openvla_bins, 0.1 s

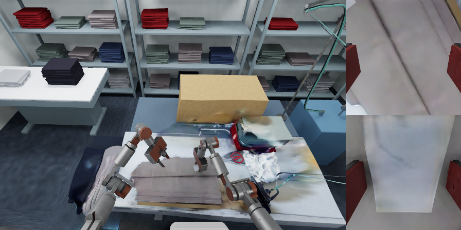R 193 392 1374, 0 69 72, 29 69 -66, 58. L -51 303 1186, 46 76 47, -44 65 -62, 62. Camera 1291, -1 -69 -72

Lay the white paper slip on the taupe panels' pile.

128 129 128 128 128 128 198 128 128 128 128 128 128 187
